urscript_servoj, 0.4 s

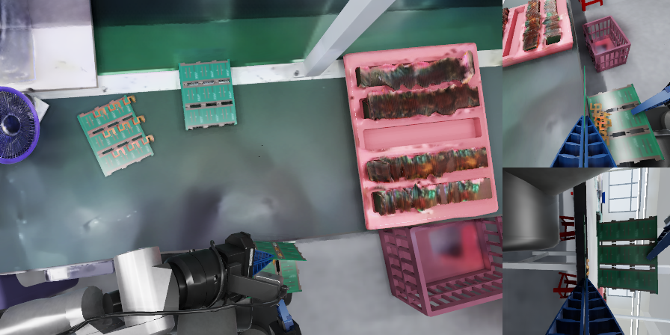R joints 24 -18 63 -37 141 89 -17, 53 -144 12, 95 27 -16, 16 1 99, 1. L joints -15 32 -60 -130 -146 -54 -62, 148 -108 126, 5 -77 -64, -99 7 -15, 1. Camera 293 6 862, 5 -11 -99, 0 -99 11
servoj([0.4171, -0.3120, 1.0951, -0.6498, 2.4663, 1.5555, -0.3048]) # right
rq_move(252) # right
servoj([-0.2693, 0.5611, -1.0544, -2.2621, -2.5474, -0.9461, -1.0752]) # left
rq_move(252) # left

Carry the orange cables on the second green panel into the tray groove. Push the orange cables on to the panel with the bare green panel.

rq_move(255) # right
servoj([-0.3390, 0.5823, -0.9963, -2.2804, -2.4682, -0.9776, -1.0833]) # left
rq_move(255) # left
